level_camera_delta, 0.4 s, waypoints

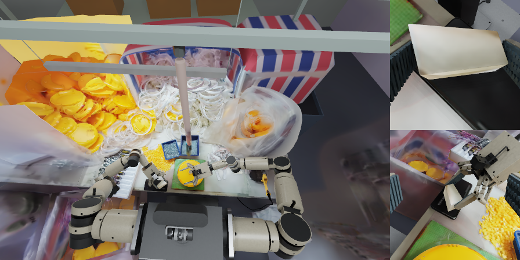R -81 1007 231, -90 38 -21, -32 -28 90, 74. L -238 1175 222, 38 81 -45, -77 0 -64, 64. Camera 1219, 0 88 48, 100 0 0

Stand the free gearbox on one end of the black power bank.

R500500500500500500501 L501514499500500500479
